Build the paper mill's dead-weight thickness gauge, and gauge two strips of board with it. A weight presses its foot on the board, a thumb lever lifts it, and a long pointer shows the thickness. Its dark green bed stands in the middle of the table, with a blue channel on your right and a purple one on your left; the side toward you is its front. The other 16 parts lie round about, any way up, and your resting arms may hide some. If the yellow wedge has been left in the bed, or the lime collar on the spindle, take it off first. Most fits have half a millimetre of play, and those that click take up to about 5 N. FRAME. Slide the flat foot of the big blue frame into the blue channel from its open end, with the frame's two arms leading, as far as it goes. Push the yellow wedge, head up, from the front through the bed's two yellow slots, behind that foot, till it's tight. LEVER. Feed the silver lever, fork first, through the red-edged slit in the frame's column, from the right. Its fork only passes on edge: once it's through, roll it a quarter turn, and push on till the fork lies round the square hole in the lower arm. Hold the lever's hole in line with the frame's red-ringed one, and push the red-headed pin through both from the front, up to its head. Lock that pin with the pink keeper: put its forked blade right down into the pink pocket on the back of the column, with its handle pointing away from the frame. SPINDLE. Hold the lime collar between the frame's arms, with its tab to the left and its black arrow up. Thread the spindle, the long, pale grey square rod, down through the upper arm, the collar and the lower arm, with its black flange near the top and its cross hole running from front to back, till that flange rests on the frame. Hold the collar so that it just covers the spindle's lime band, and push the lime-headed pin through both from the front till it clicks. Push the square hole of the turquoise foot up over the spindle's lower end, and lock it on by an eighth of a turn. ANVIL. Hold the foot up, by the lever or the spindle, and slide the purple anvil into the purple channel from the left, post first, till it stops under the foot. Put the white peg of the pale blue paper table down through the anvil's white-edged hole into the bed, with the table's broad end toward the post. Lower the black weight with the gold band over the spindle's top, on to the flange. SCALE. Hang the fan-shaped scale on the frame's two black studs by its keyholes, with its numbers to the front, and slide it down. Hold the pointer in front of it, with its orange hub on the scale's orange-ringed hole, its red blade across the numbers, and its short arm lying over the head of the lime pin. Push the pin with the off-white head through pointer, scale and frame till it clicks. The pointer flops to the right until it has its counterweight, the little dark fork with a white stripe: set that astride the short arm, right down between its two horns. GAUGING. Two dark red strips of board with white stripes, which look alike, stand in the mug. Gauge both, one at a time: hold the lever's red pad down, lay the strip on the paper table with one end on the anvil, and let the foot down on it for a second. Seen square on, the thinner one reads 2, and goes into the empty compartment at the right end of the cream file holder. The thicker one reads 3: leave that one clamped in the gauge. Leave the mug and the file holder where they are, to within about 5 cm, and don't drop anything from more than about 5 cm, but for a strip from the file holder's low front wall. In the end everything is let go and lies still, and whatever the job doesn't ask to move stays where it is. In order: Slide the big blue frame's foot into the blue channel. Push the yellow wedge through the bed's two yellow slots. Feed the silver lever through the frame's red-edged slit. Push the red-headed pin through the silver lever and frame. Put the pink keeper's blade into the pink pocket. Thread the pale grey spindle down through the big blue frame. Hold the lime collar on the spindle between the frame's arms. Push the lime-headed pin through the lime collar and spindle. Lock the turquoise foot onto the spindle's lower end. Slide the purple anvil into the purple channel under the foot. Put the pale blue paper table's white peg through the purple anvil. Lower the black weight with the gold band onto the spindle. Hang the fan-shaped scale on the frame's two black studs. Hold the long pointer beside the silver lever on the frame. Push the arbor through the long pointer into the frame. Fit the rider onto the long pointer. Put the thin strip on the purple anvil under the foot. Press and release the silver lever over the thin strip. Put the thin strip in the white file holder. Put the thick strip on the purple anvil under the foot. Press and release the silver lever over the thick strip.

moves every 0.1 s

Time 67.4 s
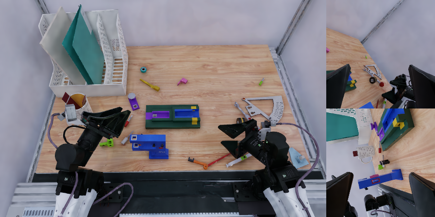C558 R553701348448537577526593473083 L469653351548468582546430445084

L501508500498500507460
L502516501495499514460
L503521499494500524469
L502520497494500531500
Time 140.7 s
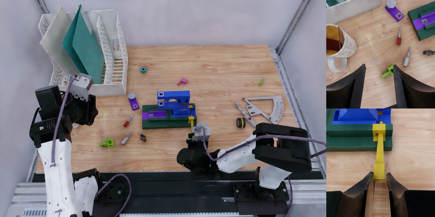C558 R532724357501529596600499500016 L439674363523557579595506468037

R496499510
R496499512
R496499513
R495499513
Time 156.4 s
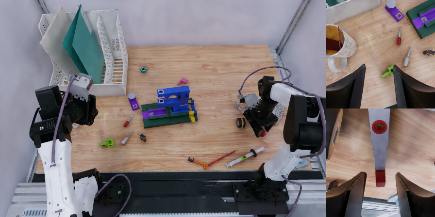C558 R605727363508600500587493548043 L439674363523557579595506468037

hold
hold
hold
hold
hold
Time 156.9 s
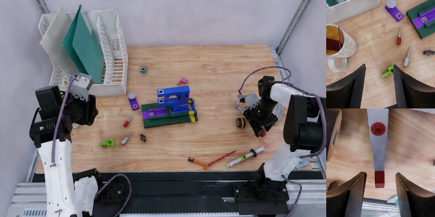C558 R605727363508600500587493548043 L439674363523557579595506468037

R500499499500500500460
R500499499500500500460
R500499499500500500468
R500499499500500500488
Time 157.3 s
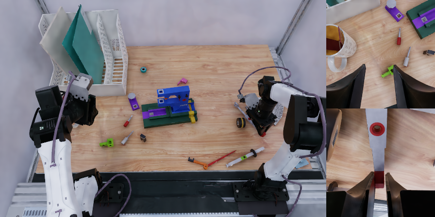C558 R605727363508600500587493548013 L439674363523557579595506468037

R500499499500500500488
R500499499500500500488
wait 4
R500491496498500500490
R500482492496500500490
R500470494497498500490
R499458497499497500490
R494453511507487499490
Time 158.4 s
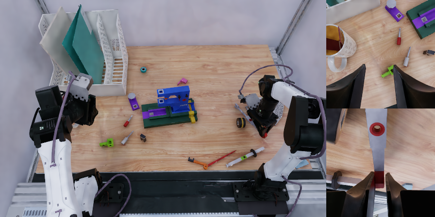C558 R605722360507600496587495549013 L439674363523557579595506468037

R488452521514479499490
R476458526521465497490
R467463529525456496490
R460470531528450495490
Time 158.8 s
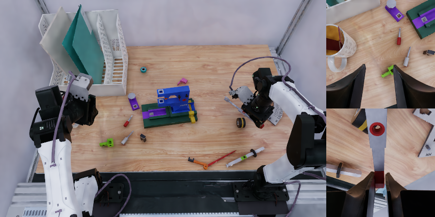C558 R596711366506598516568484572013 L439674363523557579595506468037

R457479531530447494490
R456487533531448493490
R455489537534449492490
R454491540536451492490
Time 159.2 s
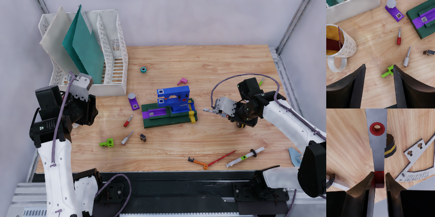C558 R582710369494592539523463590013 L439674363523557579595506468037

R453491541537453493490
R455494539536458494490
R456494538535462496490
R461495535533468497490
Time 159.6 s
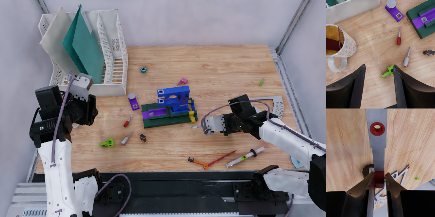C558 R570716372480582553484444581013 L439674363523557579595506468037

R464495532531472499490
R469493529527478501490
R472492526523482502490
R476493524519487503490
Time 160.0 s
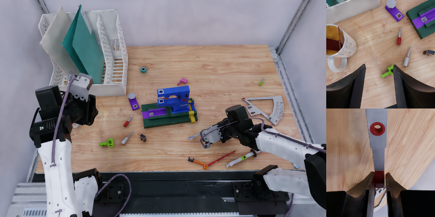C558 R564720375470574560467433566013 L439674363523557579595506468037

R479496521515490503490
R484498516512493503490
R487498513509494503490
R489493513509496503490
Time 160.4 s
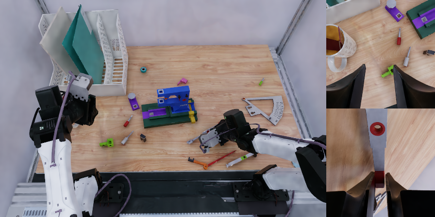C558 R562725375468573560462432562013 L439674363523557579595506468037

R489489514508497504490
R490486514508498504490
R490486514507498504490
R491487513507498504490
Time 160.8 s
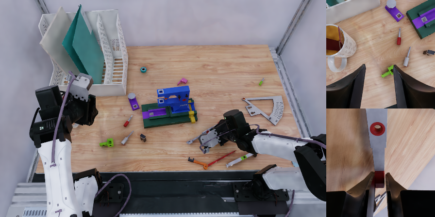C558 R562725375467572561462431561013 L439674363523557579595506468037

R491487512507498504490
R492488512506498503490
R494490510505499503490
R496493507503499502490
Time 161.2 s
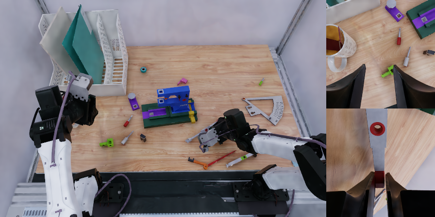C558 R560723377464569563462428558013 L439674363523557579595506468037

R497494505
R499495504
R500496503
R500497503
R500496503
